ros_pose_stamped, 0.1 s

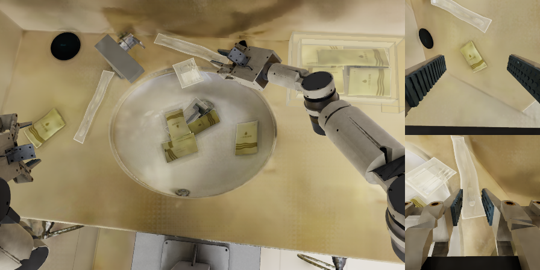R 655 -65 24, 46 64 -61, 87 -48 15, 26. L 374 316 141, 41 19 -89, -88 -16 -44, 76. Camera 280 -126 743, 22 11 -97, 10 -99 -9
right_pose: {position: {x: 0.6550, y: -0.0651, z: 0.0239}, orientation: {x: -0.756, y: -0.486, z: -0.408, w: 0.162}}
right_gripper: {position: 0.0264}
left_pose: {position: {x: 0.3738, y: 0.3158, z: 0.1412}, orientation: {x: -0.756, y: 0.613, z: -0.101, w: 0.207}}
left_gripper: {position: 0.0756}

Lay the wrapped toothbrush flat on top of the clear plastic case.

right_pose: {position: {x: 0.6516, y: -0.0659, z: 0.0269}, orientation: {x: -0.754, y: -0.489, z: -0.409, w: 0.156}}
right_gripper: {position: 0.0121}
left_pose: {position: {x: 0.3737, y: 0.3157, z: 0.1413}, orientation: {x: -0.756, y: 0.613, z: -0.101, w: 0.207}}
